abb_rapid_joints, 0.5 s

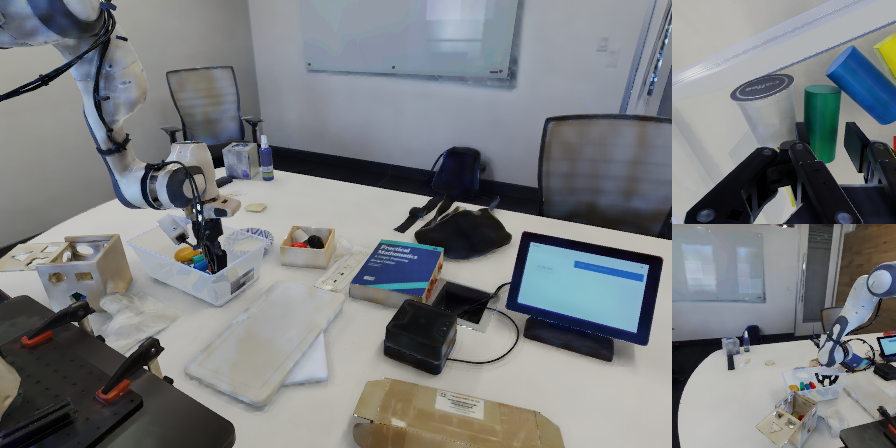R joints 21 52 -7 -113 4 162 36, 544 115 45, -4 -8 -100, 41 91 -9, 33. Camera -61 -625 642, 76 47 -45, 52 -86 -3
MoveAbsJ [21.1,52.1,-7.3,-112.8,3.9,162.0,35.5], vmax, fine, tool0;
g_MoveTo 33.4;

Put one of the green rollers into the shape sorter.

MoveAbsJ [21.5,52.3,-7.7,-112.5,3.8,161.5,36.1], vmax, fine, tool0;
g_MoveTo 35.9;
